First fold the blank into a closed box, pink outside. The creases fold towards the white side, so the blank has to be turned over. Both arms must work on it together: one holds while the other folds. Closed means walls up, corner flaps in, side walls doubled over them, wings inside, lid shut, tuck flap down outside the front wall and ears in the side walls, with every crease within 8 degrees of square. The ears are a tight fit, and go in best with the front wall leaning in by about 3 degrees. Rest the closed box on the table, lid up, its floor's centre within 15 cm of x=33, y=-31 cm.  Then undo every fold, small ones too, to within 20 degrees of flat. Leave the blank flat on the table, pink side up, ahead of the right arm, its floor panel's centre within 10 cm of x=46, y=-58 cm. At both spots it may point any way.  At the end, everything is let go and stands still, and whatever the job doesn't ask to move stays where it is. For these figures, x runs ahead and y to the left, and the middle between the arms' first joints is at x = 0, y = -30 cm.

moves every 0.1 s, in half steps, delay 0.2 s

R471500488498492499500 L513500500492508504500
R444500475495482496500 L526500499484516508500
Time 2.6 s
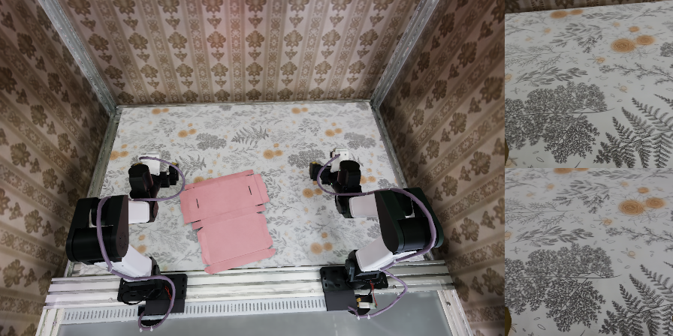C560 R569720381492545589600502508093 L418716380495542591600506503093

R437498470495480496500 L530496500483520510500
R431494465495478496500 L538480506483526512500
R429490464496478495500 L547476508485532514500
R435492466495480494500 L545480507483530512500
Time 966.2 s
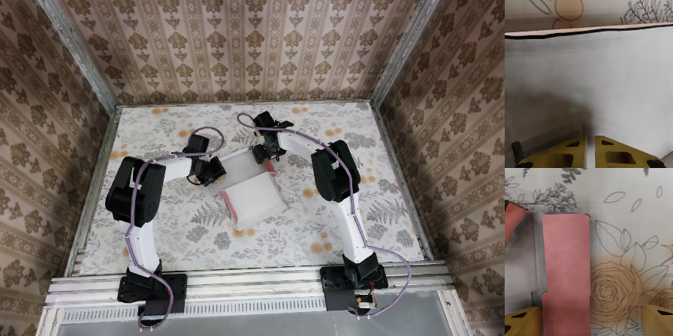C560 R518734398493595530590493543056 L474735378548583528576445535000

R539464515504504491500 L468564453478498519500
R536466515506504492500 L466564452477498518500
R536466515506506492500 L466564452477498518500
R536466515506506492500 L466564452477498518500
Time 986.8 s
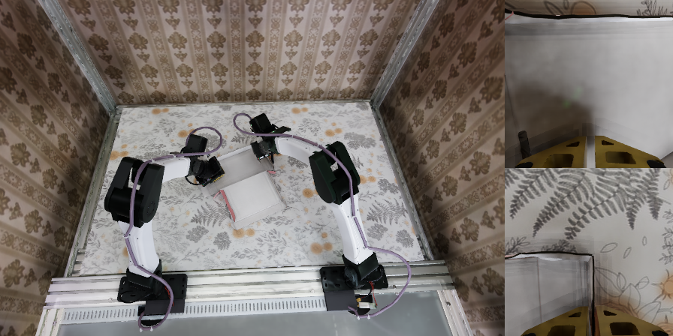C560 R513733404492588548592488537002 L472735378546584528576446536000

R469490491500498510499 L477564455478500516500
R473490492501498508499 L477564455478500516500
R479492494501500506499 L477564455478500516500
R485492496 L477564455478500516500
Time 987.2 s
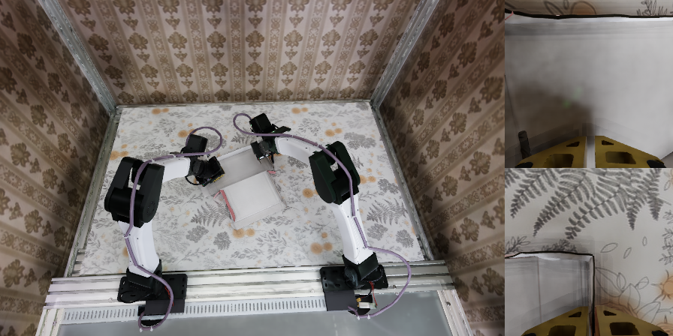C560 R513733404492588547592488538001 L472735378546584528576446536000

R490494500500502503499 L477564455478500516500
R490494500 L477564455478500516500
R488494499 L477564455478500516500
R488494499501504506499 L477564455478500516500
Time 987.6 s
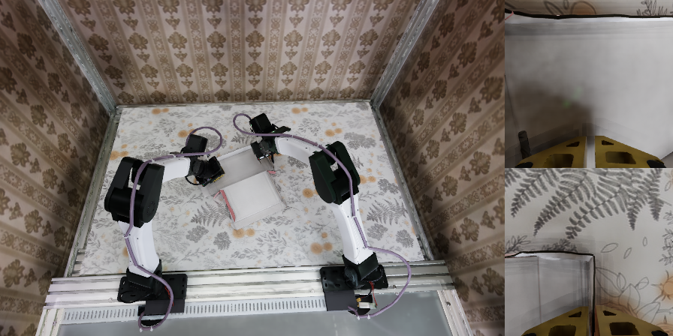C560 R513733404492588547591487539001 L472735378546584528576446536000

R488494499501504506499 L477564455478500516500
R488494499501504506499 L477564455478500516500
R488494499501504506499 L477564455478500516500
R488494499501504506499 L477564455478500516500
R490494500501504506519 L477564455478500516500
R490494500501504506519 L477564455478500516500
R491494498502502504514 L477564455478500516500
L477564455478500516500
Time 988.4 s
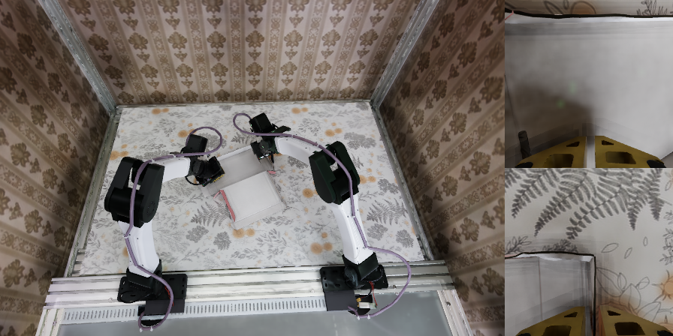C560 R511732404490588547592490537018 L472735378546584528576446536000

R507502500 L477564455478500516500
R507502500 L477564455478500516500
R506502499 L477564455478500516500
R506502499 L477564455478500516500
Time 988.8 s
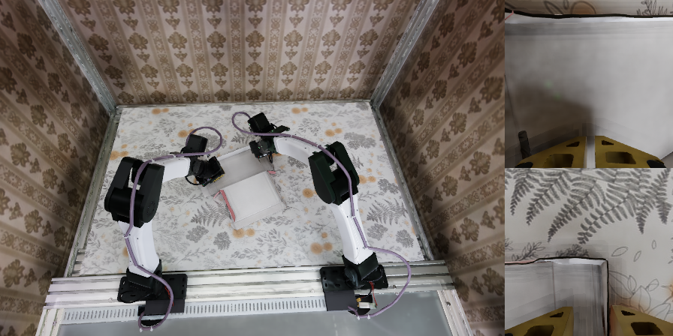C560 R511732404490588547593491536019 L472735378546584528576446536000

R506502499 L477564455478500516500
R506502499 L477564455478500516500
R506500499 L477564455478500516500
R503496502 L477564455478500516500
R502494504 L477564455478500516500
R502494504 L477564455478500516500
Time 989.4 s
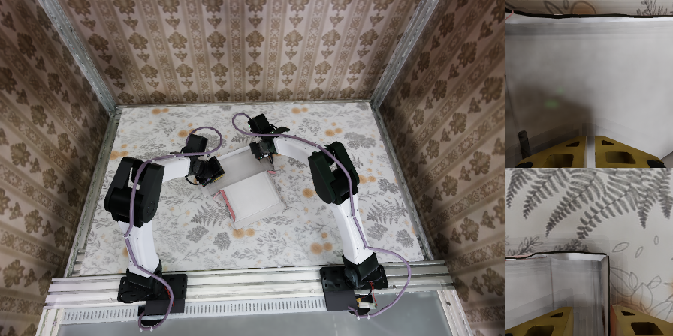C560 R511733403490588547593491537019 L472735378546584528576446536000

R503494502 L477564455478500516500
R503494502 L477564455478500516500
R503494502 L477564455478500516500
R503494502 L477564455478500516500
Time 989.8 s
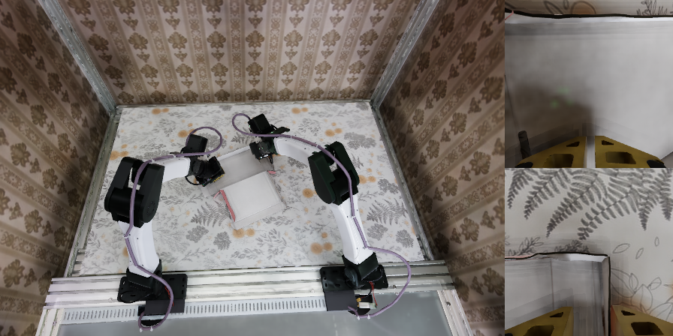C560 R511733404490588547592490538019 L472735378546584528576446536000

R502494501 L477564455478500516500
R502494501 L477564455478500516500
R502494501 L477564455478500516500
R502496501 L477564455478500516500
R502496501 L477564455478500516500
R500496500 L477564455478500516500
R500496500 L477564455478500516500
R500496500 L477564455478500516500
R500496500 L477564455478500516500
R500496500 L477564455478500516500
R500496500 L477564455478500516500
L477564455478500516500
L477564455478500516500
R509500504499498504500 L477564455478500516500
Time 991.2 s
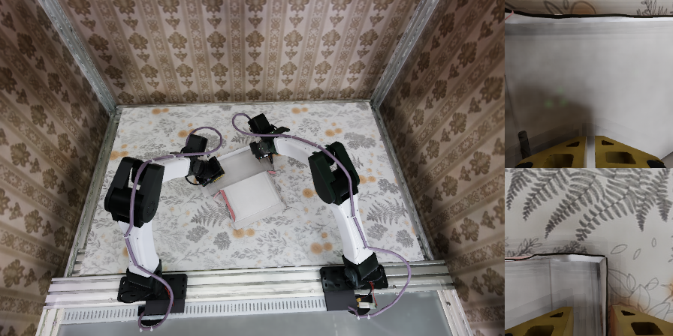C560 R511732404490587548592490537019 L472735378546584528576446536000

R519502512498494509500 L477564455478500516500
R524502515498490513500 L477564455478500516500
R526502522500488517500 L477564455478500516500
R523500525500488520512 L477564455478500516500
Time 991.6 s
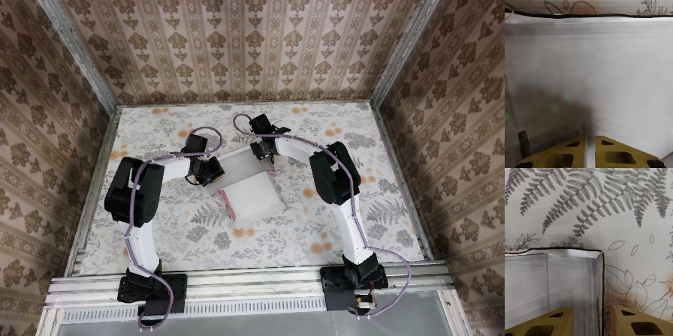C560 R513733404490588547592490538019 L472735378546584528576446536000

R516498522500484520512 L477564455478500516500
R516496522500486517518 L477564455478500516500
R519496522500490513512 L477564455478500516500
R522498521501492508519 L477564455478500516500
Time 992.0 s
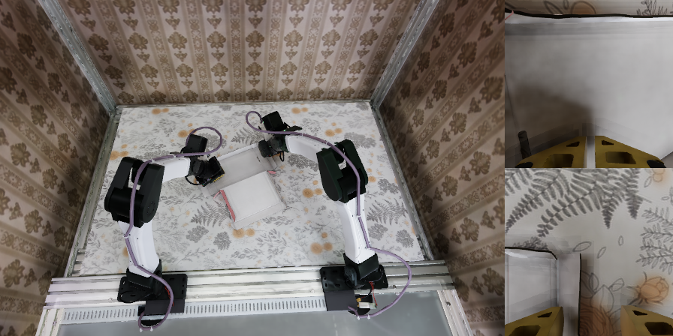C560 R518733406482587545591497541034 L472735378546584528576446536000

R524498521502494507513 L477564455478500516500
R526500519501494506507 L477564455478500516500
R526500519501494506500 L477564455478500516500
R515500514501494506500 L477564455478500516500
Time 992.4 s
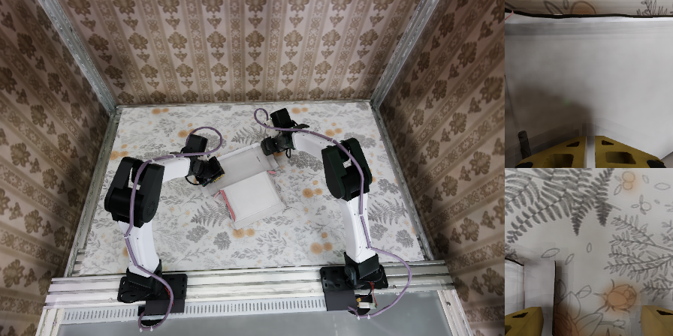C560 R524733410480587546591499542055 L472735378546584528576446536000

R502500507500494507500 L477564455478500516500
R482494497500494507500 L477564455478500516500
R471490488500494507500 L477564455478500516500
R464492485498494506500 L477564455478500516500
